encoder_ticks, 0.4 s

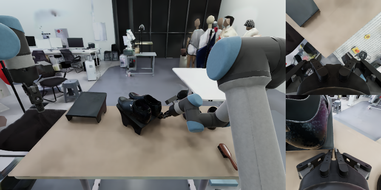R joints -178 -50 113 -188 -61 -33, 650 -135 37, 49 50 -71, 70 -71 -1, 7. L joints -203 -116 116 -90 -91 18, 332 410 311, -1 0 -100, -67 -75 1, 85. Camera -120 2 583, 90 0 -45, 0 -100 0
23,1476,3332,-93,1349,1671,7,-267,727,3369,1028,1018,2258,85

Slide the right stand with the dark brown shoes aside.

-9,1460,3352,-86,1369,1640,0,-267,727,3369,1028,1018,2258,85
